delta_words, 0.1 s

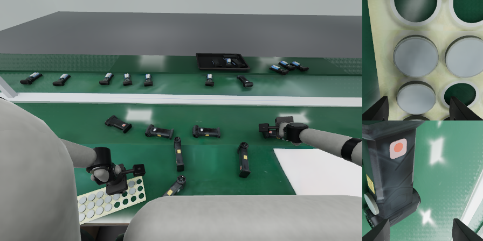R 526 566 498, 41 71 58, -1 -63 78, 44. L -240 634 225, 0 100 0, 34 0 -94, 43. Base. Camera 649, 1 72 69, 100 -1 0

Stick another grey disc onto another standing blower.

R right 1 down 1 near 2 tipaway 0 open 1 L right 0 close 1 B500500500
